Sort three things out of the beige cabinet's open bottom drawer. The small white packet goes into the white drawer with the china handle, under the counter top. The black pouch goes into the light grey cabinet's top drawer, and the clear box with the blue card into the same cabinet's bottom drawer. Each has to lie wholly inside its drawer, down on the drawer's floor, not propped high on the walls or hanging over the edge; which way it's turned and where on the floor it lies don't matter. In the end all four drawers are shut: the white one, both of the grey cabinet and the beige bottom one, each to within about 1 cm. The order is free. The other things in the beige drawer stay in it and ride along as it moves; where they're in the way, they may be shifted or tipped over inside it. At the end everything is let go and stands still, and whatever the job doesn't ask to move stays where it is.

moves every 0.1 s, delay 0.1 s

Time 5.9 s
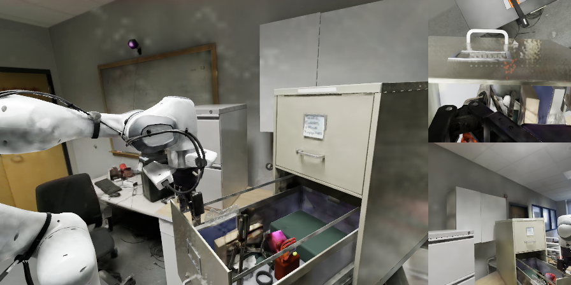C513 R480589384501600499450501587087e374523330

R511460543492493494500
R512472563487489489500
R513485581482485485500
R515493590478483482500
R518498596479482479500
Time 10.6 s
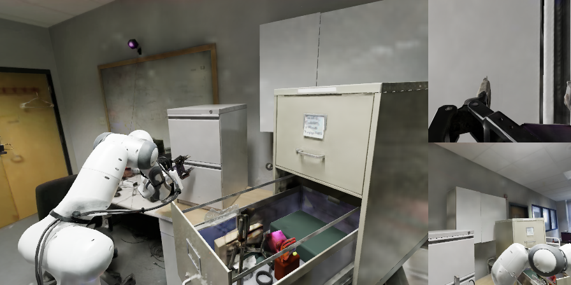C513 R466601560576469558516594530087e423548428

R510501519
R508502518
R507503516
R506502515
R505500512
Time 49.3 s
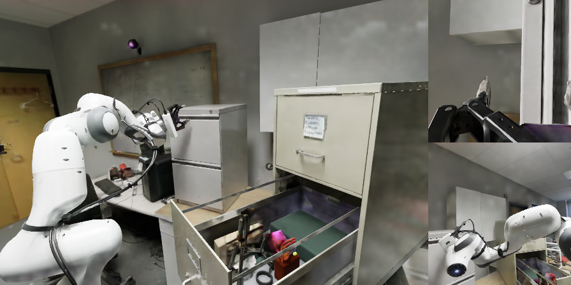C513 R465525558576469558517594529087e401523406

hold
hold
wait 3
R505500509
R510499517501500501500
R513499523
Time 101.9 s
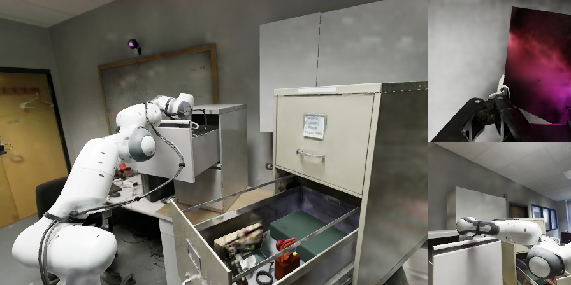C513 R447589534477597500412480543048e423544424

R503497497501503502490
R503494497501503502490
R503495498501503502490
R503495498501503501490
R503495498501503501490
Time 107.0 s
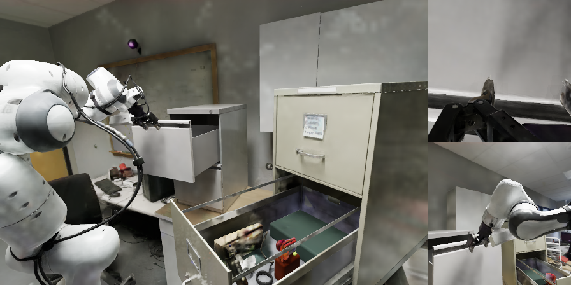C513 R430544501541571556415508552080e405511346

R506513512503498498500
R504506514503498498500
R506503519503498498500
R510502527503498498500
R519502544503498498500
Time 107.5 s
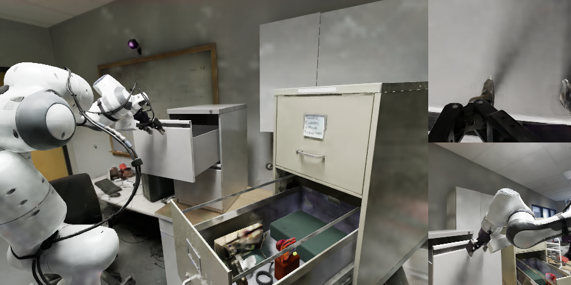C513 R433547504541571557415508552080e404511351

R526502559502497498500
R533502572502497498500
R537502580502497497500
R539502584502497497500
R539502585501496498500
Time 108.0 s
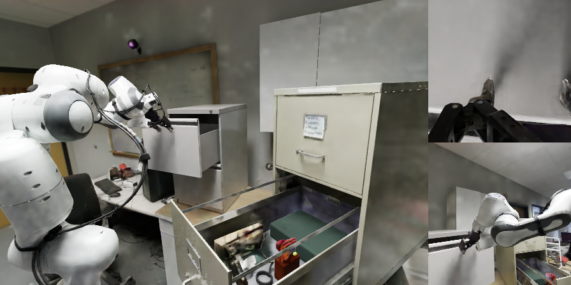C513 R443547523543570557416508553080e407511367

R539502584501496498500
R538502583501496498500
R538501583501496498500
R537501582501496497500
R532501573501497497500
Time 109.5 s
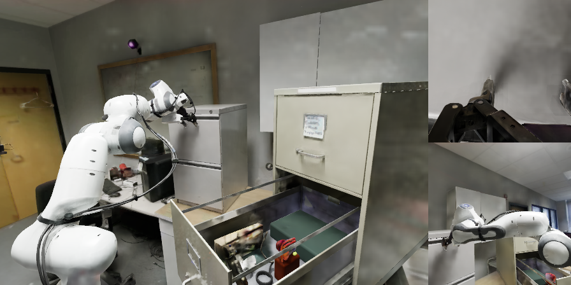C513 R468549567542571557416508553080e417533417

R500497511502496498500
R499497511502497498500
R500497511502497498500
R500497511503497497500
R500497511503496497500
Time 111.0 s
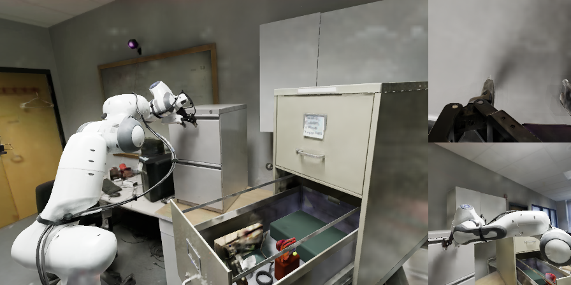C513 R466552564543571556415512550080e415530414

R467568450481490479500
R467579453479489477500
R470583456478488476500
R473583458479487476500
R475581459479487477500
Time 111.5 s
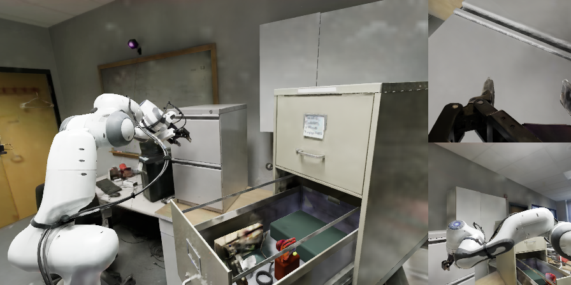C513 R457580554557571541418547533080e410526409

R478579460481487477500
R479578462482487478500
R481579465483486479500
R482581467484486479500
R483581469486485480500
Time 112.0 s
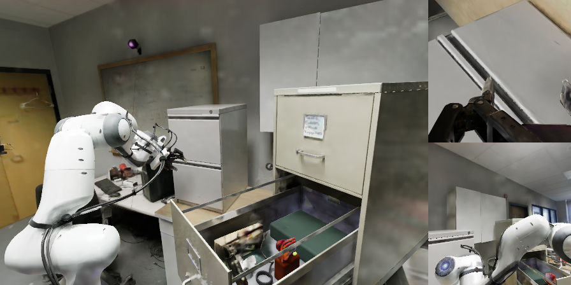C513 R451611544570563534431572508080e405528412

R484582471487485480500
R484581471488485482500
R485581472488485483500
R487581472489486484500
R488580472490487485500
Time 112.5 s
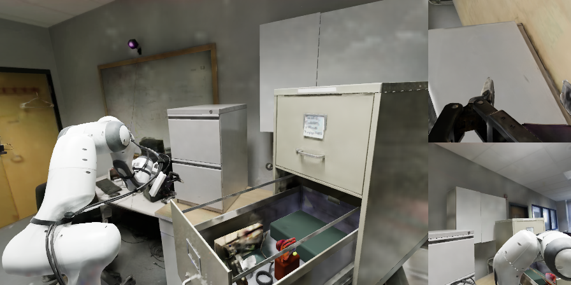C513 R447643535577553536449585485080e401536420

R489580472491487487500
R489580472492487488500
R491579472492488489500
R492579472493488489500
R493579472493489490500
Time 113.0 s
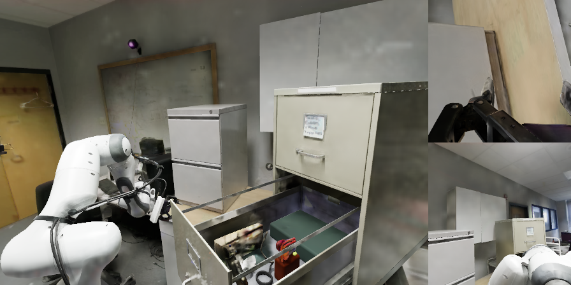C513 R445675526579546539464588470080e396550431

R493578474494489491500
R493568480495490493500
R494558484496491494500
R494542490498493496500
R495529494499494498500
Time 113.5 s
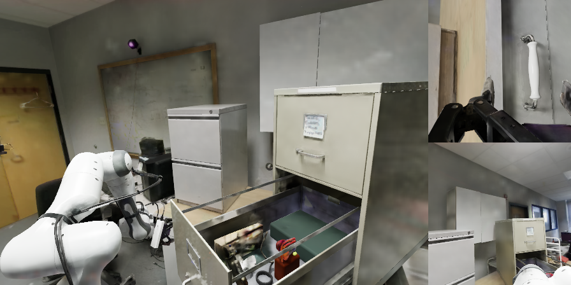C513 R445702517580543542473588461080e392567438

R494514497500495499500
R494504499500495499500
R494498499500496499500
R494496498499496499500
R494496497499496499500
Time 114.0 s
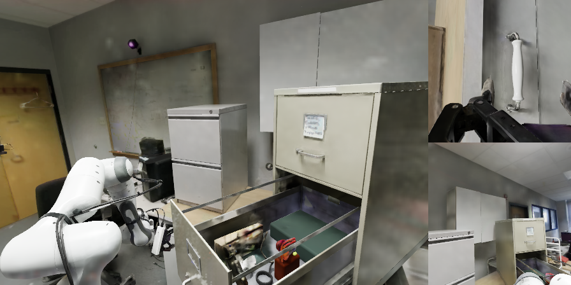C513 R445707517580542543474588461080e391572439

R495496496499496499500
R495497495499497499500
R497498494
R498498494
R499498496
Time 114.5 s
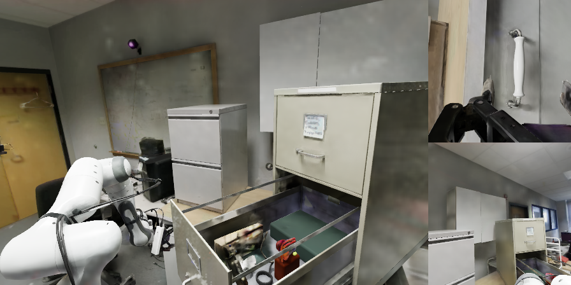C513 R443707517579541545477589460080e389572439

R500497498
R500497499
R500497500
R500498500
hold
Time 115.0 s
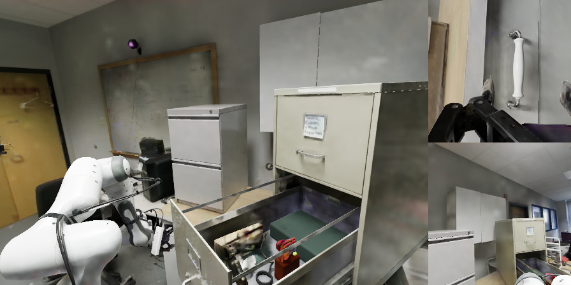C513 R443706516579541546477589460080e389572439

hold
hold
hold
hold
hold
R513508508500500501466
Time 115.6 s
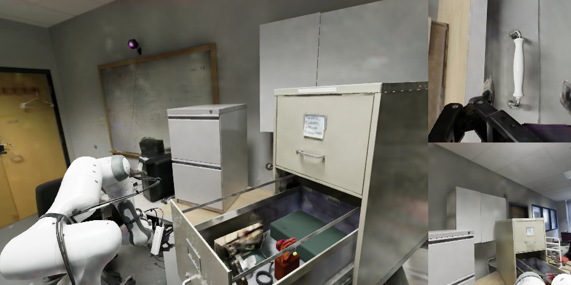C513 R443706516579542545476588460080e390571439

R525515515500500501466
R533520521500500500469
R537525526500500500478
R532527526500500499488
R525527524
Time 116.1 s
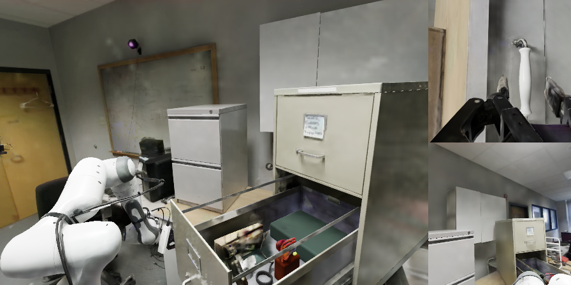C513 R454708520579543544474588461045e395574440

R519526523
R516524523499498498500
R510519519499497498500
R505515515499497498500
R501512511498498498500
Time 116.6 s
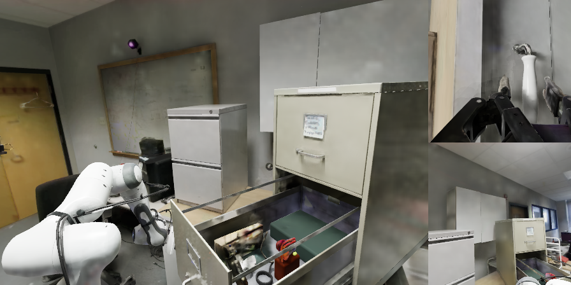C513 R461713524579543545474588461046e399581442

R499510509
R498509508
R499509507
R499509505
R500507503
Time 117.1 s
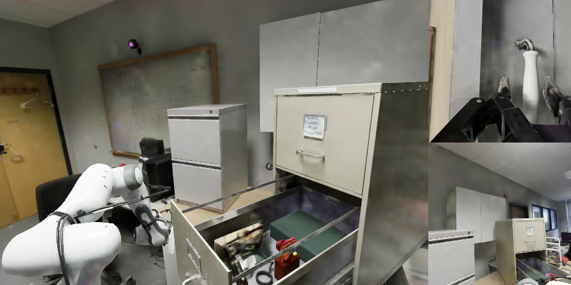C513 R461714526578542546476588460046e399583442

R501505501
hold
hold
R501497499
R501497499
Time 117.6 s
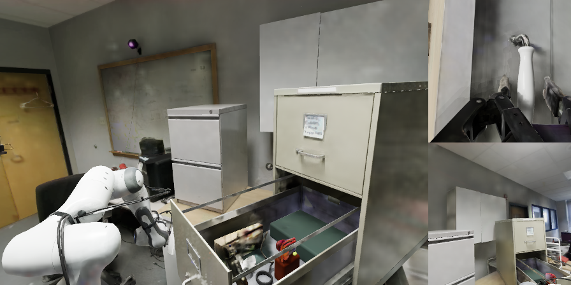C513 R461716527578542545476588459046e399586442

R500498499
R500498499
R500498499
R500498499
R500498499
R500498499
R500498499500500500460
R500498499500500500460
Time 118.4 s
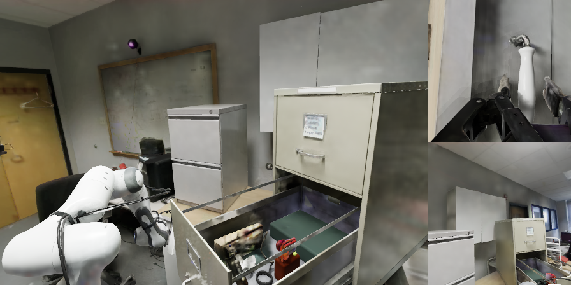C513 R461716527579542545476588459043e400586442

R500498499500500500460
R499498499500500500466
R499498499500500500476
R499499498500500500485
R499500498500500500487
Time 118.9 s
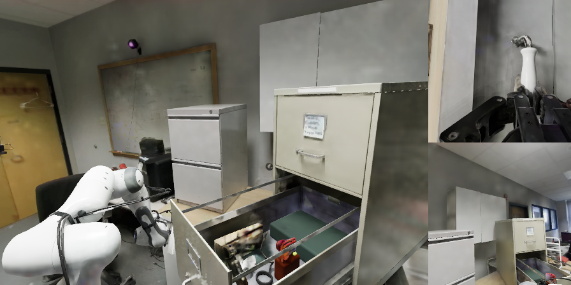C513 R461716527579542545476588460013e399586442

R499500498500500500487
R499500498500500500487
R499500498
R499500498
R499500498
R499500498
R499500498
R499500498
R499500498
R499500498
R499499498
hold
R492500486499500501490
R486500474498500502490
R476500457493500505490
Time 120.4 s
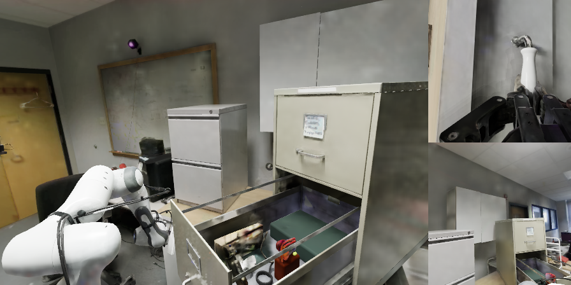C513 R460716524578543545476588458013e399583442

R468500444488500508490
R463501435484500511490
R461501430480500513490
R460501428478500513490
R460500427477501513490
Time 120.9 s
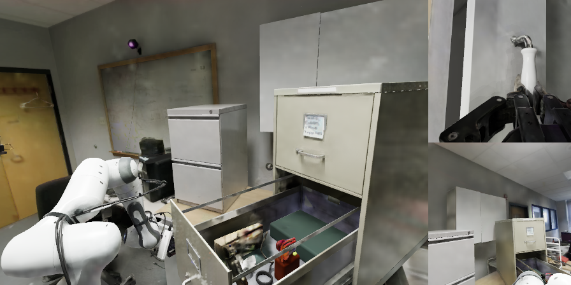C513 R448716505573558537468577445013e396571439

R462500431478501513490
R464500435479501512490
R476500456485501509490
R487499475491501506490
R496499492495501504490
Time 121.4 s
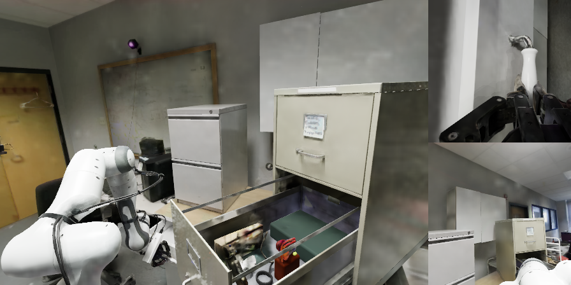C513 R435716484565572523459559430013e396560436

R502499502497501503490
R504499506
R505499507
R505499507
R505499508
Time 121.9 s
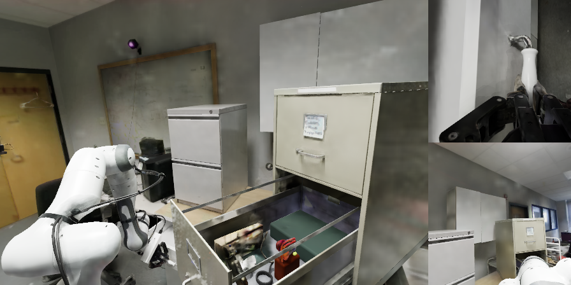C513 R434717482563575521457556429013e397558435

R505499508
R505499508
R505499508
R505499508
R505499508
R505499507
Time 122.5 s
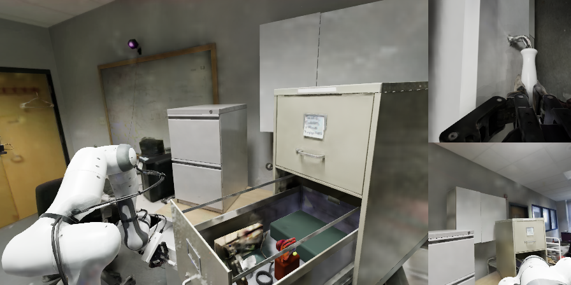C513 R434717482562576520456555429013e398558435

R504499506
R503499505
R502499503
R502499502
hold
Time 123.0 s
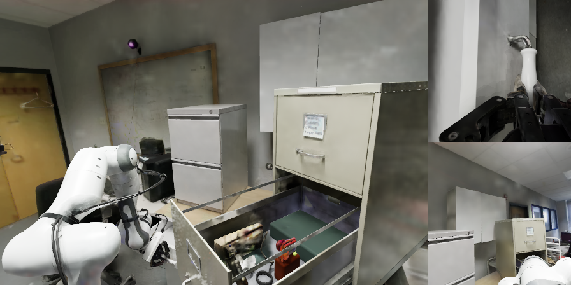C513 R435717484563575520456555429013e399558435

hold
hold
hold
R500500500501499498540
R500500500501499498540
R489486495501500499540
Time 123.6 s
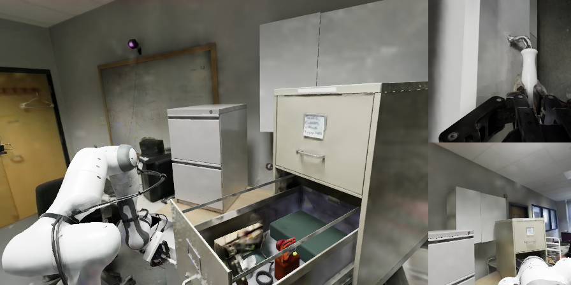C513 R436716485564574521458557429022e398557435

R475474489500500501533
R473452480500505504524
R475432472500509507516
R490419463499514510507
R504414455498518512500
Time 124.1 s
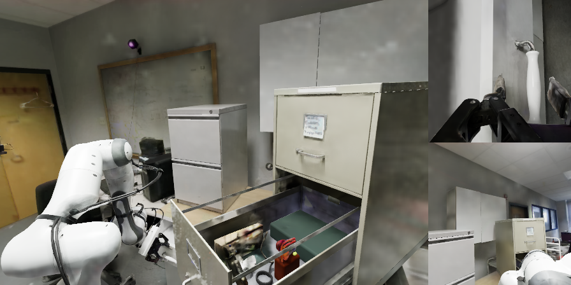C513 R433701484566572519453560435056e398547427

R515414449497520514500
R520416448497521516500
R521418449498521516500
R519418451499520516500
R517419453499520516500
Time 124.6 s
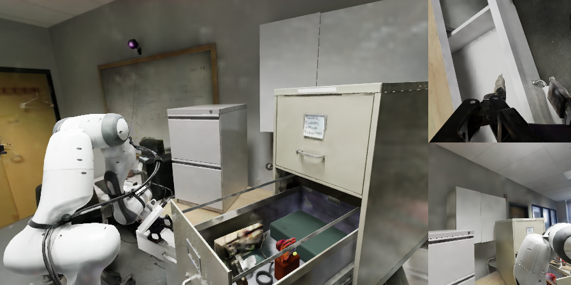C513 R445670472560580500430553453056e406523404

R516420456500519515500
R517421458502519515500
R518422460503518515500
R521424462504518515500
R523426463506518514500
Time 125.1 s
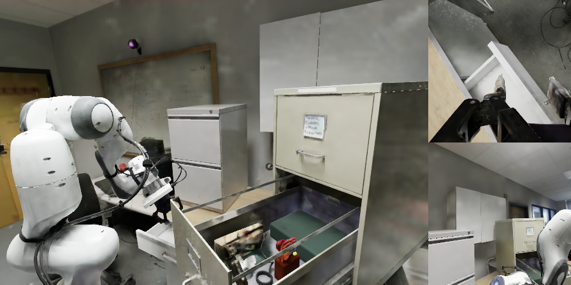C513 R457639457546587484412542477056e410512374

R526428465507519514500
R529429467508519513500
R534430470510519513500
R537432472511519512500
R541435472513520512500
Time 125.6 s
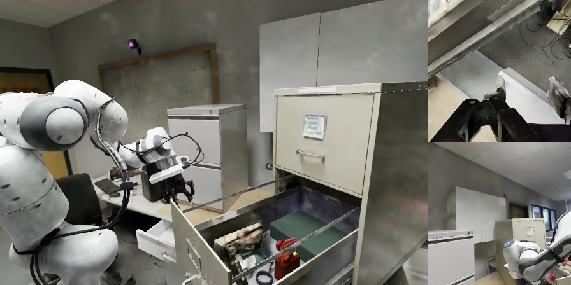C513 R471613442528594480405530507056e410511351

R544437473514520511500
R549441472516520510500
R553445472517520509500
R558453471519520508500
R562460470520521508500
